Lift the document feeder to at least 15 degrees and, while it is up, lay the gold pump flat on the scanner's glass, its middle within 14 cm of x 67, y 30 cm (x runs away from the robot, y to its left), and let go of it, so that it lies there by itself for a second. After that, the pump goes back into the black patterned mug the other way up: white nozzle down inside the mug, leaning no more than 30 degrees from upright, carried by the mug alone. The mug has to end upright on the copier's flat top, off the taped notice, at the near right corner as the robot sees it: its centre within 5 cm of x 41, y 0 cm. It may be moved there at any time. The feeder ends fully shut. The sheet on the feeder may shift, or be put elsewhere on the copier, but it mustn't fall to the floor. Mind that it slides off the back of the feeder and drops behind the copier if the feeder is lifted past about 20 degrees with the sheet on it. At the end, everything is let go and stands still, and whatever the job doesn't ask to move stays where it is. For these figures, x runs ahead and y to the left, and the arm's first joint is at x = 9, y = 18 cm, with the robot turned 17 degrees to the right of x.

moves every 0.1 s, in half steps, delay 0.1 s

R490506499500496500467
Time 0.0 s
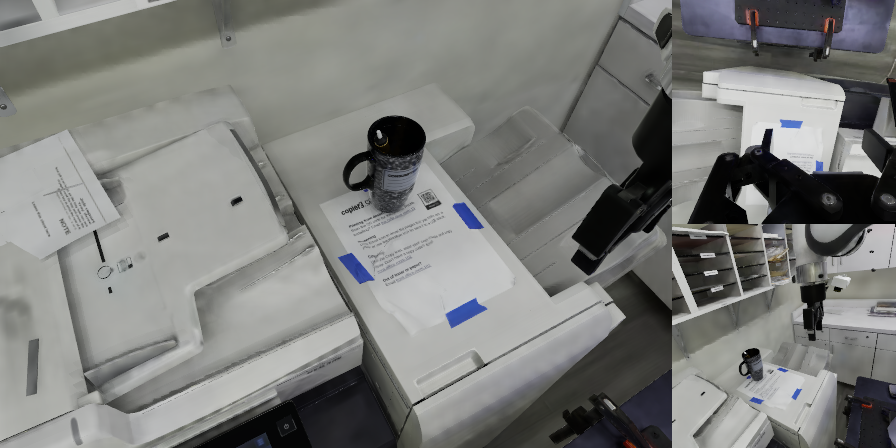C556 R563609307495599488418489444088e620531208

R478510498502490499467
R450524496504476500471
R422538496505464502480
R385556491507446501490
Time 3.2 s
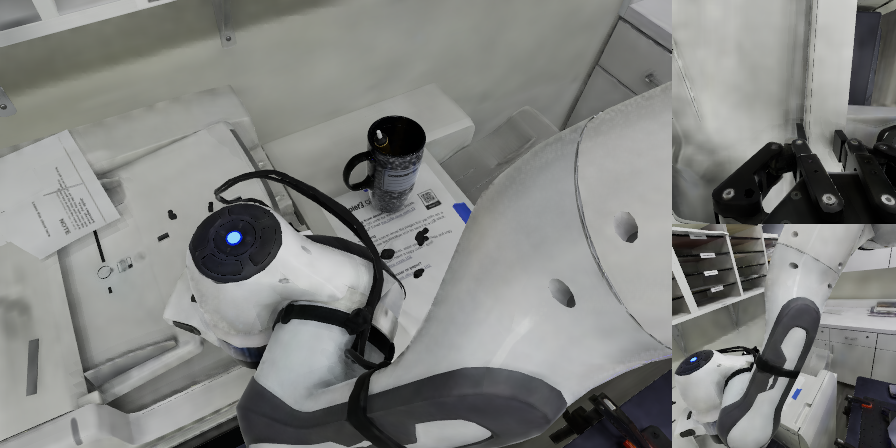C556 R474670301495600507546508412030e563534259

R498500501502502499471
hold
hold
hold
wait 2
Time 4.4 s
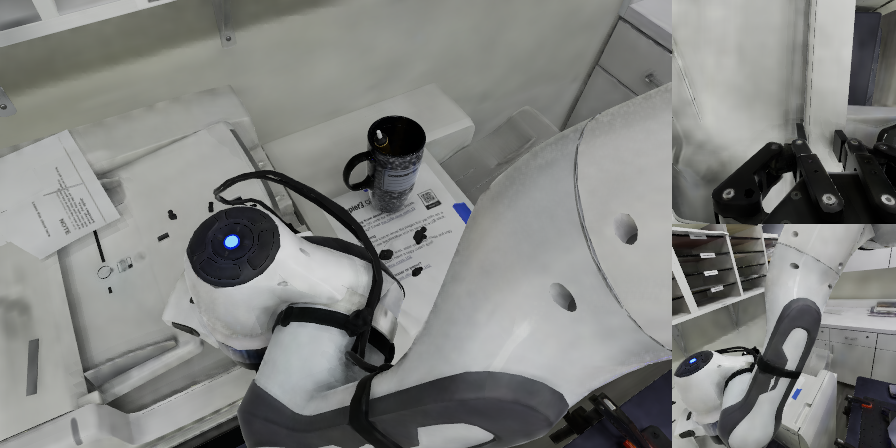C556 R474670301496600508546509412030e563534259

R496436505491500496490
R495416507489498497490
R492398511489498497490
R492384514488496500490
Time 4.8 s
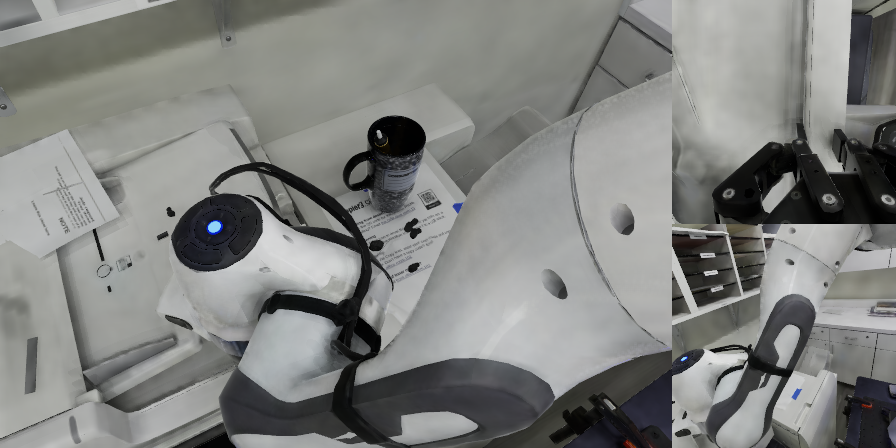C556 R474669301500600505544504411029e563534260

R489374518489496501490
R488368520489496501490
R486364524490496503490
R484362525491496505490
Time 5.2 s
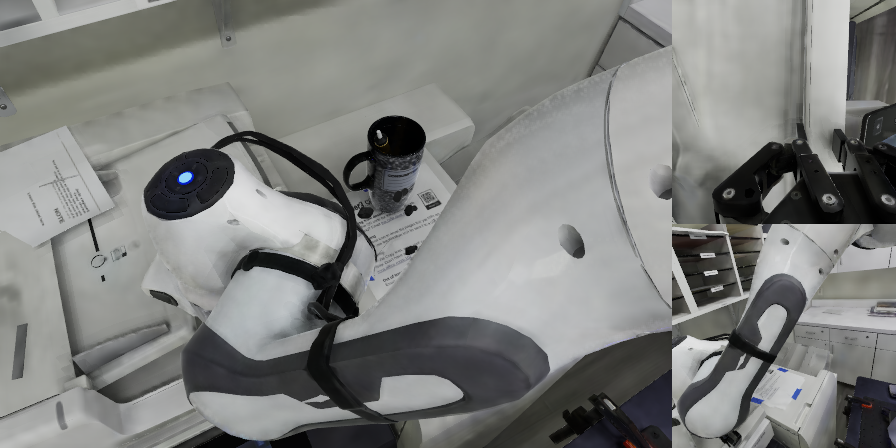C556 R474661301505600499544497410029e564534259

R482360529491496505490
R481360531492496507490
R478358535492496507490
R478360538493496508490
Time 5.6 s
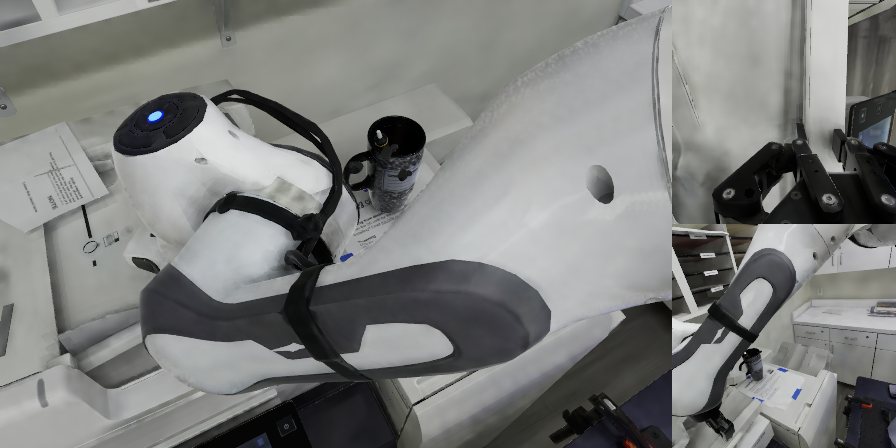C556 R473652303508599493543490410029e565533259

R475360542493496508490
R476374539494494510490
R478386538497494511490
R479406532498496513490
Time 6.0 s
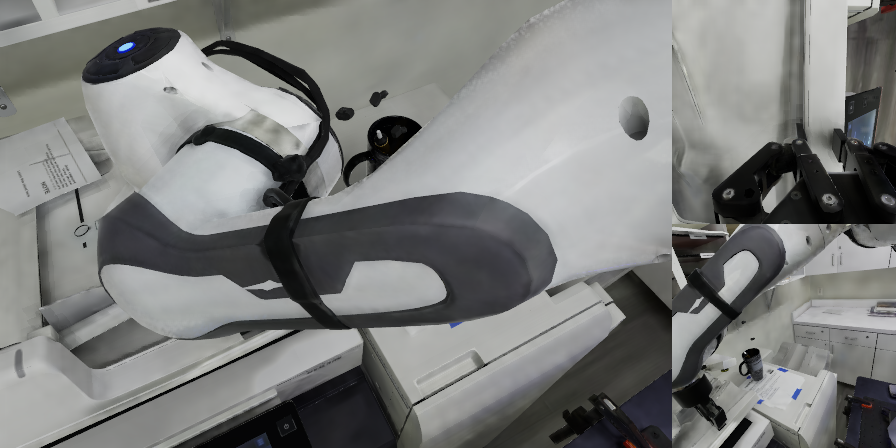C556 R472642305511599489543486411029e565533260

R482420529500496512490
R482428526500496512490
R482432526500496512490
R482434526500496512490
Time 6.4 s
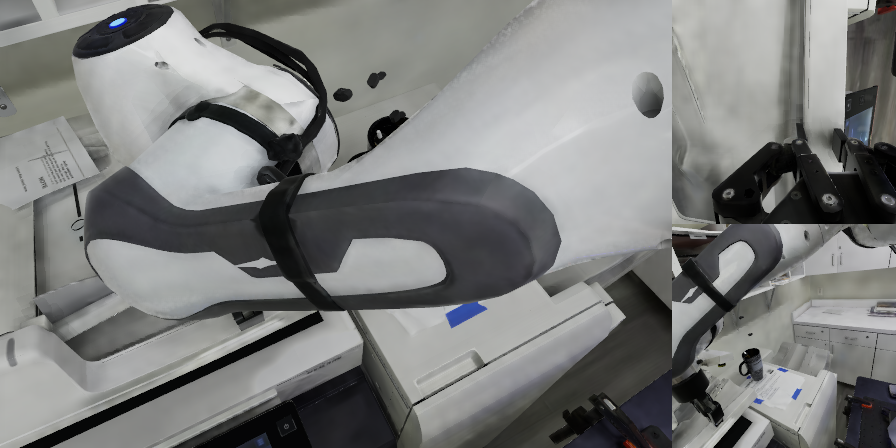C556 R472640306511599489543485411030e565533260

R484434525500496512490
R483440523501496511490
R486454520503496510490
R491474512504498507490
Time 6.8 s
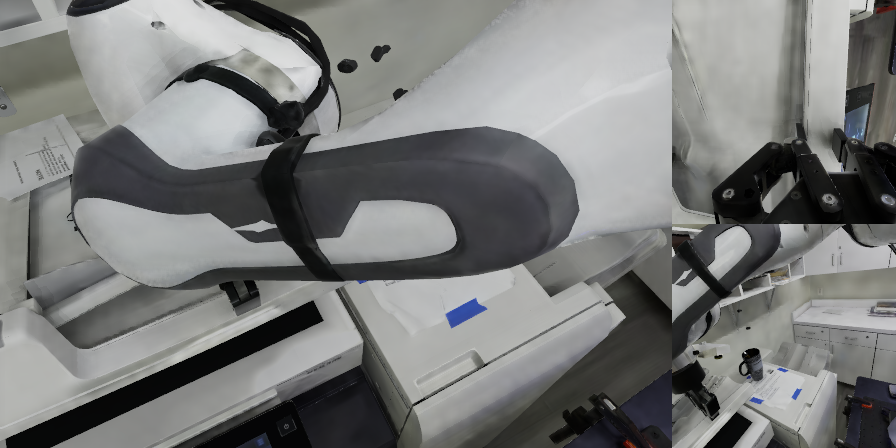C556 R471633307509599487544485412030e566533260

R492492507503498505490
R495500503
R495504503
R495504503
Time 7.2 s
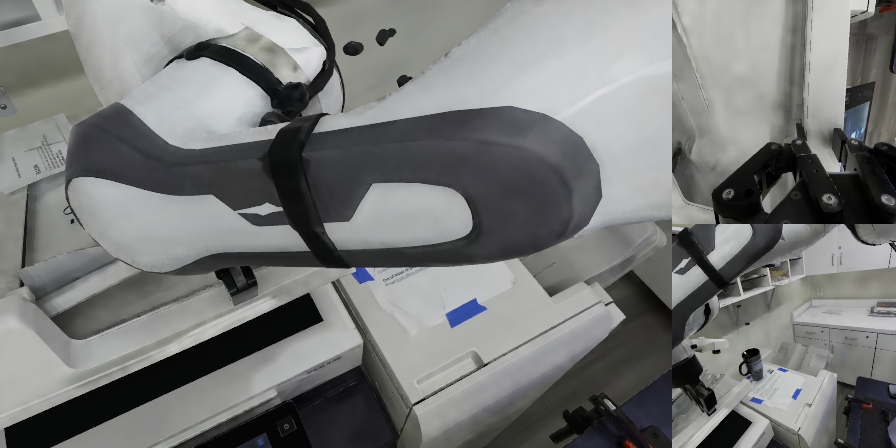C556 R471631308507599488545486412030e567532260

R495504503502498503522
R495504503502498503522
R495504503502498503522
R503516494500498500516
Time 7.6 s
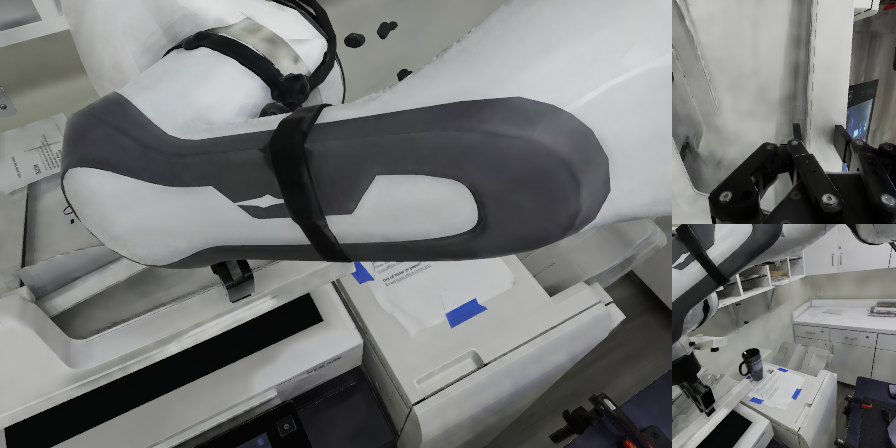C556 R469627310504599490545489411041e567532260

R514544480496498493507
R516556475495498491500
R513550479496498493500
R507534487
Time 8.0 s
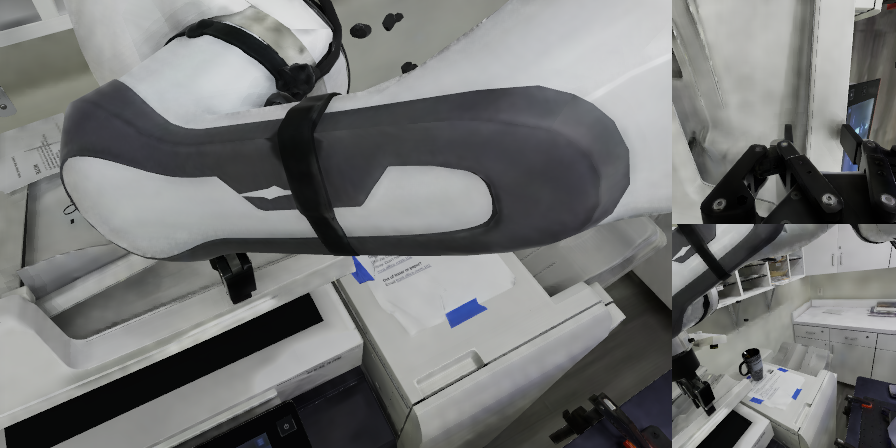C556 R469628310504599490546489412052e568532259

R502514495
hold
R498490501
R499490503
